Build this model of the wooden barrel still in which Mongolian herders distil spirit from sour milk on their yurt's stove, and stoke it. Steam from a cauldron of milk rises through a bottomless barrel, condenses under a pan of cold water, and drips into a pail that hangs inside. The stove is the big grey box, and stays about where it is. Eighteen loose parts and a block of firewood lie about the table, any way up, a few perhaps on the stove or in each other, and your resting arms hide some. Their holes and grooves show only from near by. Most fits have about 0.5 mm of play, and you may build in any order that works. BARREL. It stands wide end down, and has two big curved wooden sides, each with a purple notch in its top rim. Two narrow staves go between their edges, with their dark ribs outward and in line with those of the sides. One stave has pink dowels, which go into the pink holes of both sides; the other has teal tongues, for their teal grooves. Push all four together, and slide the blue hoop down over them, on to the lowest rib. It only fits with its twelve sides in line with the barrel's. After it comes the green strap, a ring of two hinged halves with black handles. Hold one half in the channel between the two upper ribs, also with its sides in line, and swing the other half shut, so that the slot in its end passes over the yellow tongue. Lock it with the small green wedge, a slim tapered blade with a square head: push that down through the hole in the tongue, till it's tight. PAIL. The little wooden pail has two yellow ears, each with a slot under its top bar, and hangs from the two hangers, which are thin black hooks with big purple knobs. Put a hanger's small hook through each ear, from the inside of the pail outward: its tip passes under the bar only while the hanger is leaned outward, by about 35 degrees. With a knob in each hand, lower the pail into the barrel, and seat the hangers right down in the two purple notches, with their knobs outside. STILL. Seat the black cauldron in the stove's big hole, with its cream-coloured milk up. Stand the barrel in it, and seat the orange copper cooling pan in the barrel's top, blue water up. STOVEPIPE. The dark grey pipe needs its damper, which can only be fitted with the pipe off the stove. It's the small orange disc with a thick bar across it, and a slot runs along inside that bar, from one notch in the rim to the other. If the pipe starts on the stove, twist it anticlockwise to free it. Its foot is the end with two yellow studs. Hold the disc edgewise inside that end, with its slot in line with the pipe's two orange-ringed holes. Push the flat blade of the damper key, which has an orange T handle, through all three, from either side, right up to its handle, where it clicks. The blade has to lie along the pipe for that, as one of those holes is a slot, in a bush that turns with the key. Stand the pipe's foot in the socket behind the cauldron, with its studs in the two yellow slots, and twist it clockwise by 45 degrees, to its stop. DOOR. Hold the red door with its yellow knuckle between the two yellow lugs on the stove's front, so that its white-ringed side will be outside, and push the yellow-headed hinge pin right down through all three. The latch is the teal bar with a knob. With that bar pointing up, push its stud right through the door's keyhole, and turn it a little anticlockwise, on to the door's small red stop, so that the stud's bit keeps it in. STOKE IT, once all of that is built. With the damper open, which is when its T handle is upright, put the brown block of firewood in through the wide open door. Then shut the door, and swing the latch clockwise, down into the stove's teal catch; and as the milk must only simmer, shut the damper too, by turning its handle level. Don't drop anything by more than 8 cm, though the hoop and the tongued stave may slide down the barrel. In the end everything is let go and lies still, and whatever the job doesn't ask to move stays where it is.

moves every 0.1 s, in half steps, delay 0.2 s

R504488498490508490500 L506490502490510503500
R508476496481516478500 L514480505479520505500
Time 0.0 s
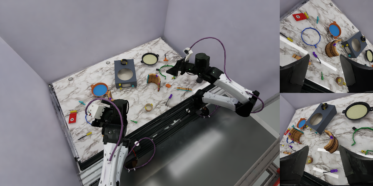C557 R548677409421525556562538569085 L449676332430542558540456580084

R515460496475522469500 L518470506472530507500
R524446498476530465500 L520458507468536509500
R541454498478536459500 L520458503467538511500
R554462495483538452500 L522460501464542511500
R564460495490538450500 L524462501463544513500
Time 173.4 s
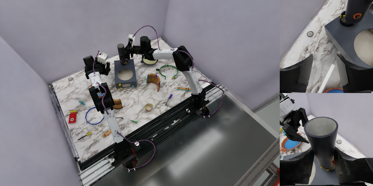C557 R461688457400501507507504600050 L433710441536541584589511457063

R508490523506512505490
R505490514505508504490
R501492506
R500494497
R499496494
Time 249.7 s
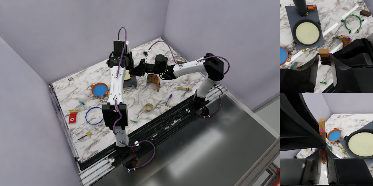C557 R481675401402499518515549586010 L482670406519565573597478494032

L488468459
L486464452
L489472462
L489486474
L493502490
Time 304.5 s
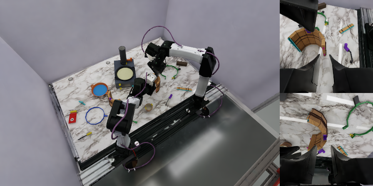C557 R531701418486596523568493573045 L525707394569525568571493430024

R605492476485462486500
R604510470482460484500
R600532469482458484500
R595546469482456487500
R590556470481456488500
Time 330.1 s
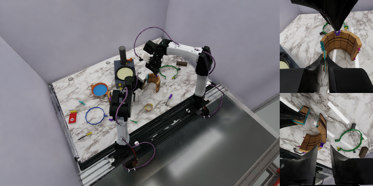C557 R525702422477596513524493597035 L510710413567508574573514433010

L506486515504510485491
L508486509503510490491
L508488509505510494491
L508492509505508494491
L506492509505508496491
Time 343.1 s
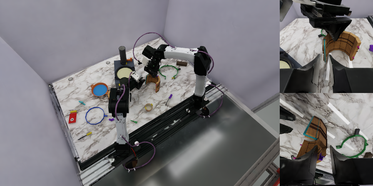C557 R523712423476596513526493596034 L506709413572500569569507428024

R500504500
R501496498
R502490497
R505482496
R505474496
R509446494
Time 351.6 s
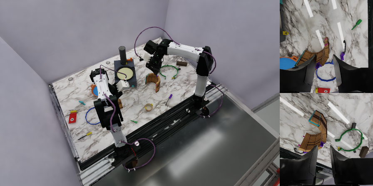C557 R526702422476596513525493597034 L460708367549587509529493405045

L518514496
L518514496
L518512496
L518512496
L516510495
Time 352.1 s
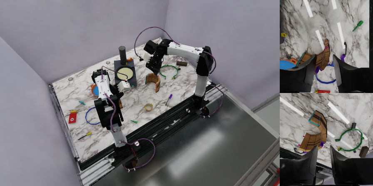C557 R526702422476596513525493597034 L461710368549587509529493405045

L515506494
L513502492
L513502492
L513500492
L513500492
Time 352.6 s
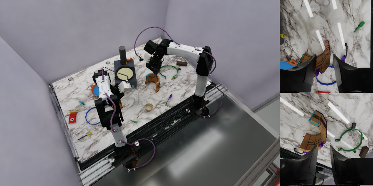C557 R526702422476596513525493597034 L462712368549587509529493405045

L510498493
L505494496
L503496500
hold
hold
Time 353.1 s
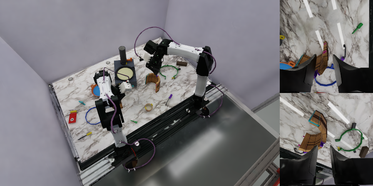C557 R526702422476596513525493597034 L464712367549587509530493405045

L500502500498500499460
L498502499498500499460
L498502499498500499468
L498502499498500499490
L498502499498500499490
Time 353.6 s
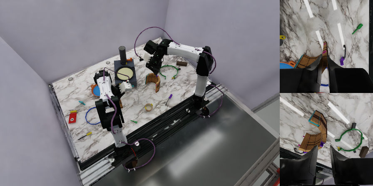C557 R526702422476596513525493597034 L464712367549586510530493405011

L498502499498502499490
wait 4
R504492505490496507500 L508472503
R509486512478490516500 L514442505500504500490
R507486510478490516500 L512442507
R508482509478488519500 L535440513506506505490
R503480500479484522500 L555450513505508506490
R500478497477482525500 L570446517507508508490
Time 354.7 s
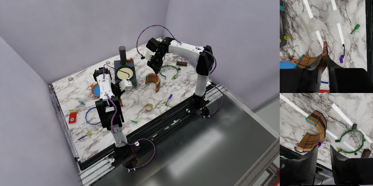C557 R527702425471596506525501597034 L465706368550586509528493404011

R501478498475482527500 L573436522510506510490
R506480502476484529500 L569434521513504510490
R503482500477484531500 L567436517514502511490
R501486496476482532500 L567436510514502511490
R500490493478482533500 L567434507517500510490
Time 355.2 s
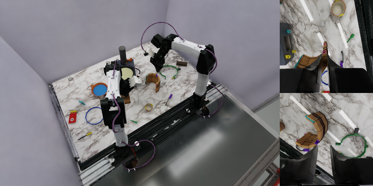C557 R529701427460591493518515597034 L480700371550586505518495402011

R502494491478484533500 L565430506520500510490
R500498493479484535500 L567430507520498507490
R497498498481486538500 L568432508521498505490
R494498501483486540500 L568436508521496505490
R494502501483488542500 L570450520518494503490
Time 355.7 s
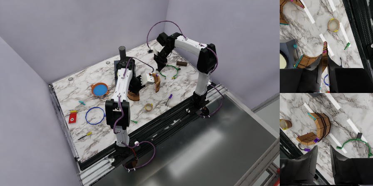C557 R531701428447582481509528595034 L497693371549587504510499401011

R493504502487488545500 L572460534517490500490
R492506501487488545500 L571468545517488500490
R492506504489490544500 L561500565510484500490
R490506507490490547500 L550528580504480501490
R491510506489492544500 L539538589504478501490
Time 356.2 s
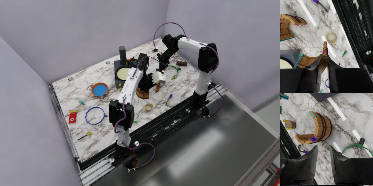C557 R533704430434570473501537593034 L511687371550587505508501400011

R491514506489492544500 L529544591506478499490
R491514506491494546500 L525542591508478499490
R491510506493494547500 L523536587510480497490
R491502506494496538500 L518522573511482498490
R488492503496496529500 L513516567511484498490
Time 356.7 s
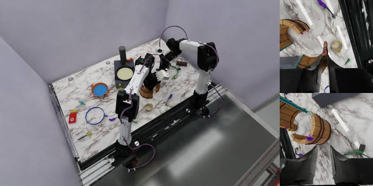C557 R535709432421553469491540591034 L519699381549587501516493402011

R486486499497496520500 L510510560511486498490
R489484494495496516500 L507508558512486497490
R490488493495498514500 L508510553511488498490
R492490494493498512500 L507506548511488498490
R495492494494498508500 L507502545511490498490
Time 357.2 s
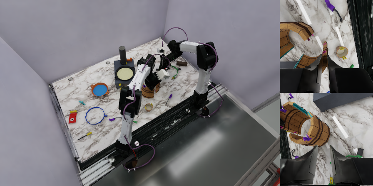C557 R534710433417545468486539591034 L521707387549587501521490403011

R498494496495500506500 L505498546512490497490
R500496497 L504496545514490498490
R501496498 L504496545512490497490
L503496542512490497490
L502492541512490497490
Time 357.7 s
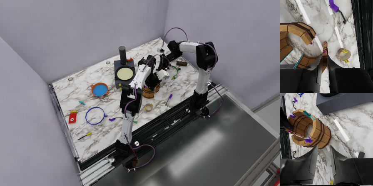C557 R533709433415540466483540590034 L522711390549587500523488403011

L501492538512492497490
L500492537514492498490
L500492537513494500490
L501492536514494498490
L499492534513494500490
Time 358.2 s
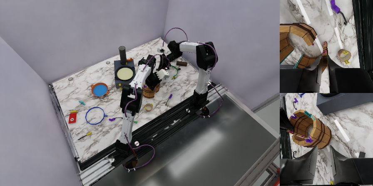C557 R533709433414539466483540590034 L523711390549587501524488404011

L499492532511494498490
L496492522508494499490
L496492515506496502490
L498494506
L498494499
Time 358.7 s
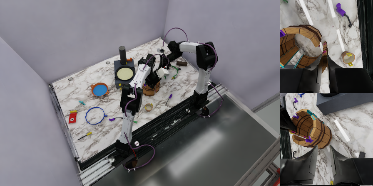C557 R533709433414539466483540590034 L523711394550586506526491404011

L500496497
L501498496
L502498494
L502498494
L501498496
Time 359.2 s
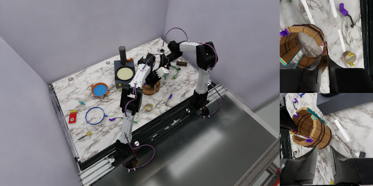C557 R533709433414539466483541590034 L522710396549587508527493404011

L498498496
L498498496
L499498494
L501498496
L500498497
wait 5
L506500502
L509502504
L512502507501502498490
L517504510
L520508510
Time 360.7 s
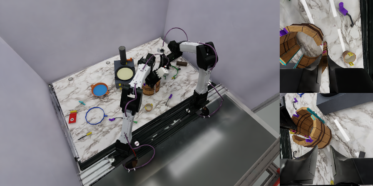C557 R533709433415540466483540590034 L522710395549587507527493404011

L523516509
L519522504
L515524504
L509522502
L509518502
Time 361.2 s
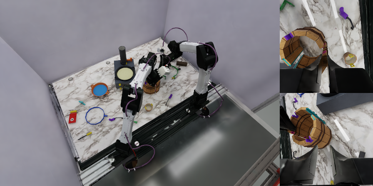C557 R533709433415540466483540590034 L524709397550586509526495404011

L509518502
L507518500
L506516502
L506510502
L503504502
L503498502
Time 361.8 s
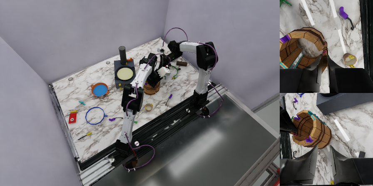C557 R533709433415540466483540590034 L525711397549587507527493404011

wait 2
L502498504
L501498506
L502498507
L502500507
L502502504
L500504503
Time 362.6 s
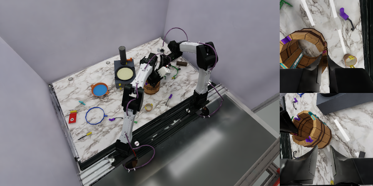C557 R533709433415540466483540590034 L525711397549587508527493404011

L502504501
L503504502
L502504501
L503504500
L503504500
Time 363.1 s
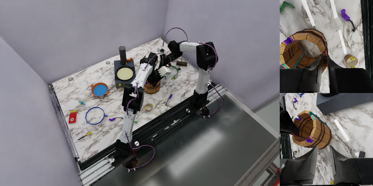C557 R533709433415540466483540590034 L526711398550586508527494404011

L503504500
L503504500
L503504500
hold
L501502498
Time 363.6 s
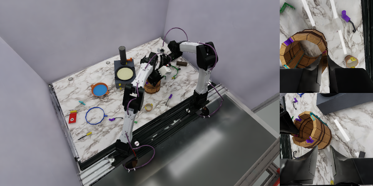C557 R533709433415540466483540590034 L527711399550586508527494404011

L501504498
hold
hold
hold
hold
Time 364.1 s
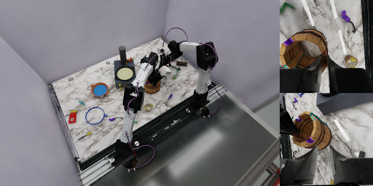C557 R533709433415540466483540590034 L527711399550586508527493404011

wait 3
L500500497498498499490
L498500496498496499490
L498500496498494499490
L499500494498492499490
L498500493501490498490
L498500493501488498490
L496500492501490498490
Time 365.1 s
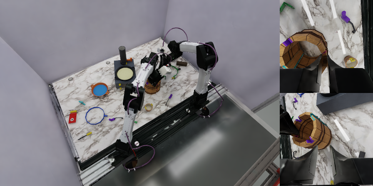C557 R533709433415540466483540590034 L527712399550586508528492404011

L496500495500494500490
L496500495
L496498495
L498498493
L495500494
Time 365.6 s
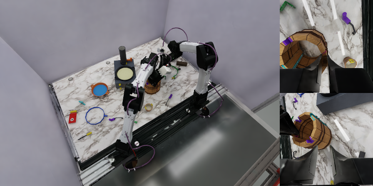C557 R533709433415540466483540590034 L527712399550586509531492405011

L495500494
L496500495
L496500495
L496500495
L496500495
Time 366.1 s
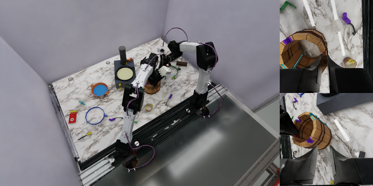C557 R533709433415540466483540590034 L527712399550586511532493405011

L496500495
L496500495
L496500495
L498500496
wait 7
L500500497
L500500497
L501500498
L503500500
L504498501
L504498501
L504498501
L506498502
L506498502
L506498502
L505498504
L506498509
L506498515505502496490
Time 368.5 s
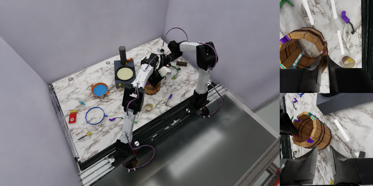C557 R533709433415540466483540590034 L527712397548587509532492406011

L506498515506502495490
L506500515506502495490
L508504513505502496490
L506504512505502496490
L506504509
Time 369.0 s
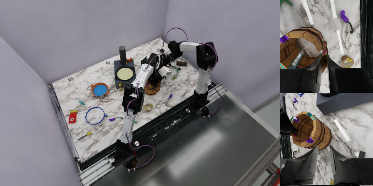C557 R533709433415540466483540590034 L527711397548587509532492406011

L504504505
L502506501
L501506498
L501506498
L500506497
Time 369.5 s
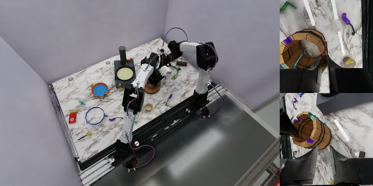C557 R533709433415540466483540590034 L528711398549586511532494406011

L498506499
L498504499
L500504497
L500504497
L498504496
L497504498
hold
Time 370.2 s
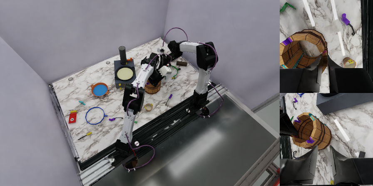C557 R533709433415540466483540590034 L528711399550586511532493405011

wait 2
L498500499499496502490
L498500499499494502490
L498500499499492502490
L496500499498490503490
L496500499498490503490
L496500499498490503490
L497500498498492503490
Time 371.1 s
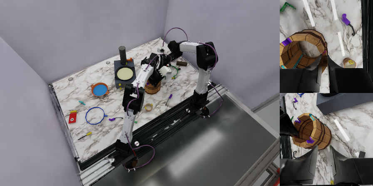C557 R533709433415540466483540590034 L528712399550586511532493406011

L495500496498492503490
L495500496498494503490
L495500496
L496500495
L496500495
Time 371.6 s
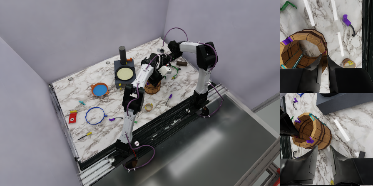C557 R533709433415540466483540590034 L528712399550586512535493407011

L496500495
L496500495
L496500495
L496500495
L495500496
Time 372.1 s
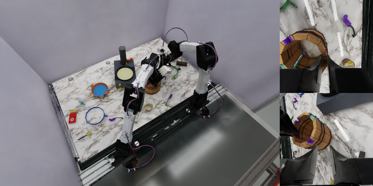C557 R533709433415540466483540590034 L528712399549586512536493407011

L497500498
L497500498
hold
L498500499
L500500500
hold
L502500501
L503500502
L503500502
L505500504
L506500505
L506500505
L508500506
L507500508
L507500508
L508500509
L509500512
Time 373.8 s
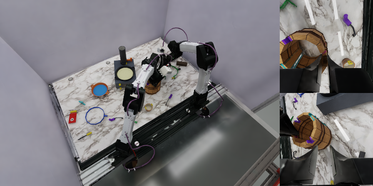C557 R533709433415540466483540590034 L528712398548587512536493407011

L510500513
L510500510
L508500509
L510500507
L510500507
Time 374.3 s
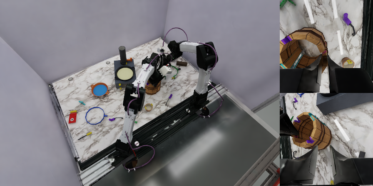C557 R533709433415540466483540590034 L528712399547588511536492407011

L508500509
L510500507
L510500507
L508500506
L508500506
L508500506
L506500505
